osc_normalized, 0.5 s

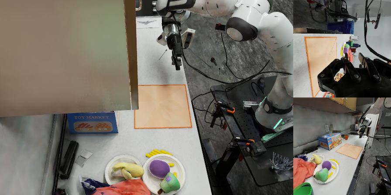R 436 -245 161, 9 96 -27, 1 27 96, 39. Camera 793 631 1064, -14 -61 -78, -98 21 1

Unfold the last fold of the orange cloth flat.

[-0.151, -0.205, 0.163, -0.280, 0.129, 0.371, -1.00]
